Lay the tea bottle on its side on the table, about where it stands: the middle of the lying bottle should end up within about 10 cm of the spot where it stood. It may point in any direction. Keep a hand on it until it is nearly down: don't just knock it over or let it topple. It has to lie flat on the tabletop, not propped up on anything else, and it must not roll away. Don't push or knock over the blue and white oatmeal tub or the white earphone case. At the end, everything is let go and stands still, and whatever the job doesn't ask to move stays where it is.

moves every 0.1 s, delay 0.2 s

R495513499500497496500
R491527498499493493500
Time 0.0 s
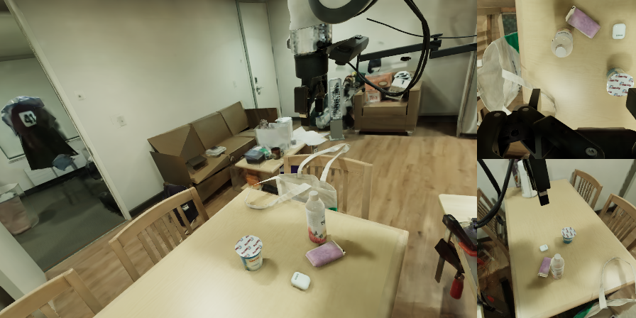C523 R542548393499599513437510423088e630454307

R486539497499489489500
R483547498500487487500
R480548501500486486500
R479547504500485486500
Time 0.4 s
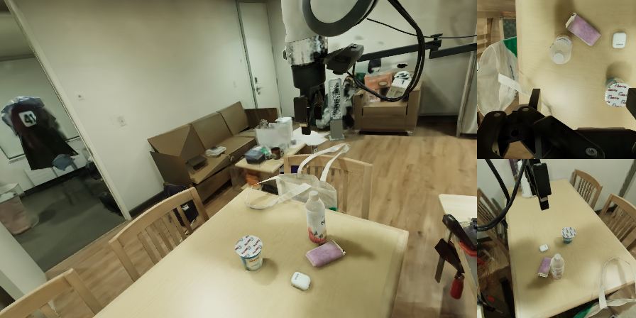C523 R541555390504599512442512419088e626454309

R478546506500484485500
R479542507500485487500
R479542507500484486500
R479542507500484485500
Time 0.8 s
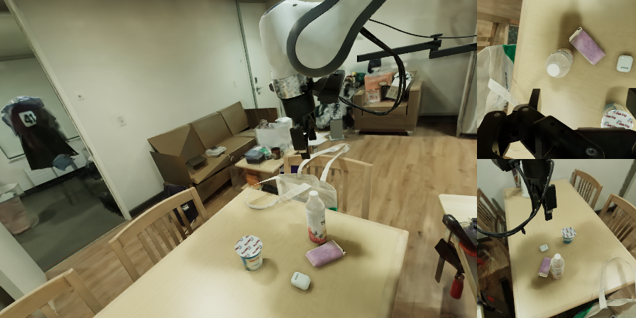C523 R537569389517598512456519412088e615455316

R481536507500485487500
R482538506500485485500
R484539506499484483500
R487531506500486485500
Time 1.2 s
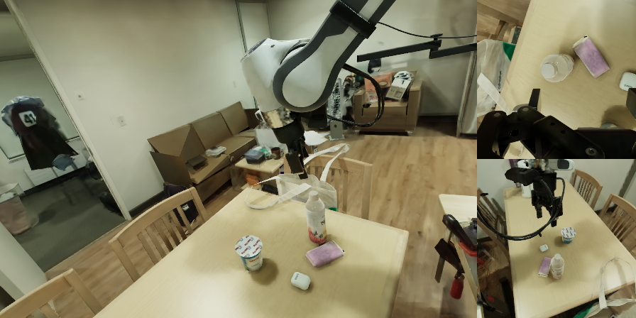C523 R533582388527595515472523407088e602459323

R487534507499485484500
R487536508499483482500
R490526508500487486500
R489529507500486484500
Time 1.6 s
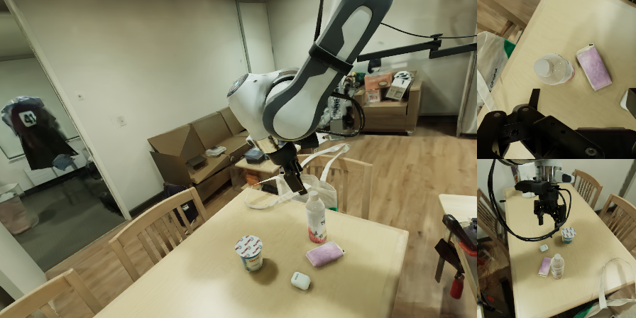C523 R530592388537591518486525404088e593464328

R489531508500484482500
R490533508499481480500
R489537509499480478500
R491537510499480478500
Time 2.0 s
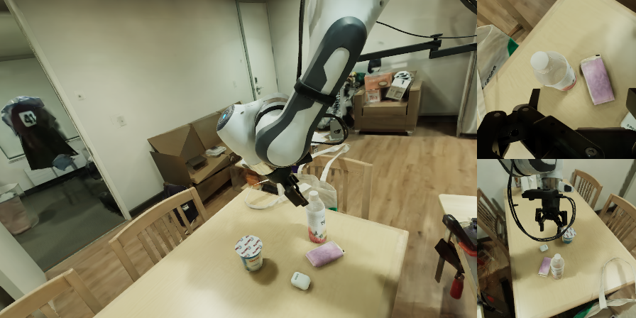C523 R529603389548584525507525403088e581472332

R492535511499480478500
R493531512499480478500
R494527513500480479500
R494517512500485484500
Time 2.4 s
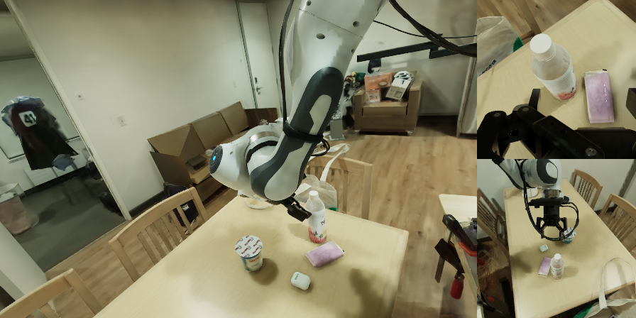C523 R528615389559574534530519407088e570483334

R496513512501486485500
R497509512501488486500
R498506513501488486500
R498504511501490489500
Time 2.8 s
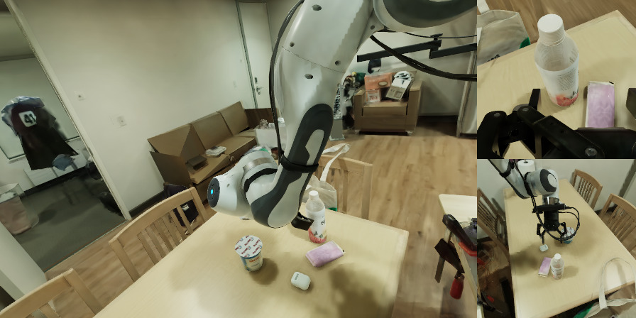C523 R528623390564564543547512413088e563492334

R498504511501491490500
R499503511501491490500
R499502511501490489500
R500503511501490489500
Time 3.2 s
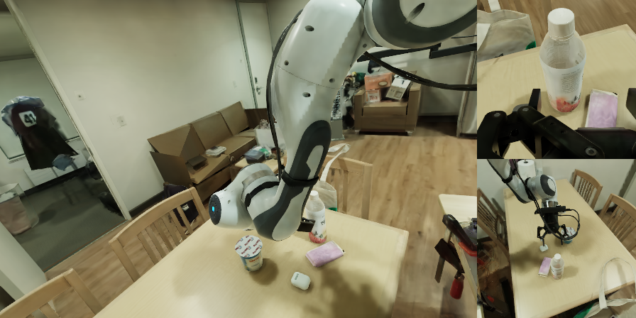C523 R529626392565558549556506417088e560496334

R499502510501491490500
R498500508501494493500
R497497507502496495500
R496495507502498497500
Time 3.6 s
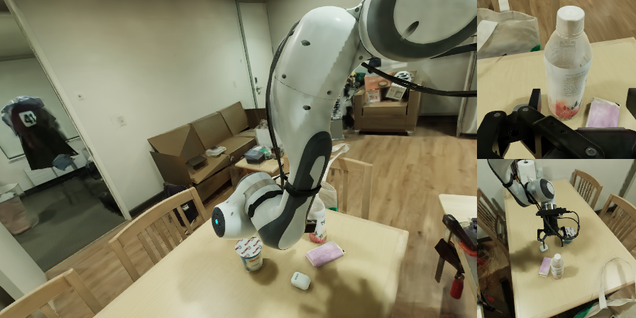C523 R530628393566553553563501422088e558499333

R496494507502498498500
R496494507502498498500
R497495505
R498498503
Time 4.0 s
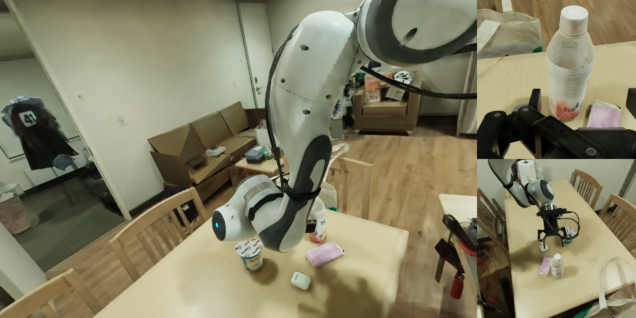C523 R530628394566552555564500423088e557500333

hold
hold
hold
hold
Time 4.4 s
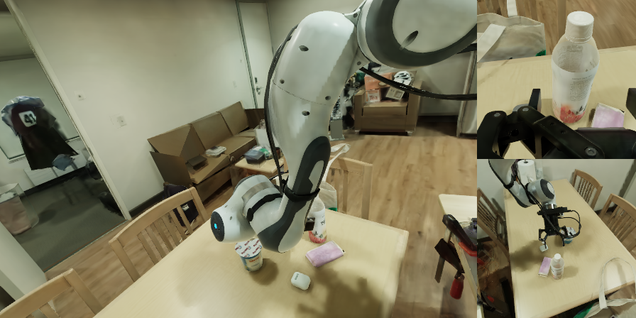C523 R529627395566550556565500424088e557500332

hold
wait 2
R510507508
R520514516
R525518520
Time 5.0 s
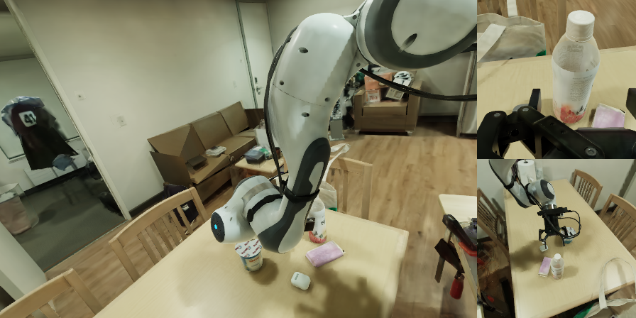C523 R529627395566550557565500424088e557501332

R528523521
R527524519498500502500
R523522515498500503500
R519520511498500504500
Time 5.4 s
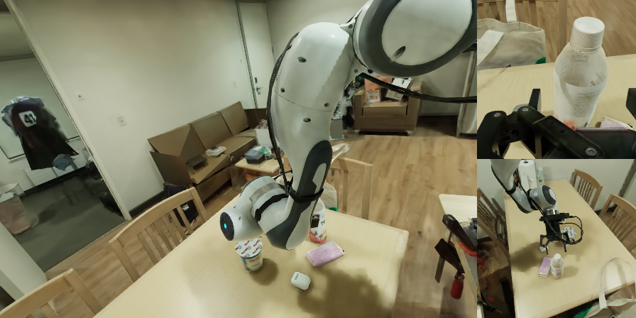C523 R534629401567547557565499424088e557502334

R515517508499500504500
R510513504499501504500
R509511502499501504500
R508511502499501504500
